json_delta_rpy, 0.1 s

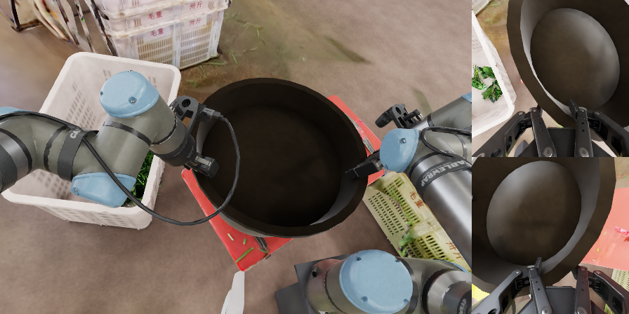R 260 -459 214, 11 38 -92, 46 -84 -29, 62. L 315 -62 226, 3 -38 -92, -63 -72 28, 59. Camera -2 -3 857, 46 -21 -86, -21 -97 12

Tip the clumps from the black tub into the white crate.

{"right": {"position": {"x": -0.5, "y": -0.8, "z": -0.4}, "grip": 0.25}, "left": {"position": {"x": -0.5, "y": -0.6, "z": -0.5}, "grip": 0.24}}
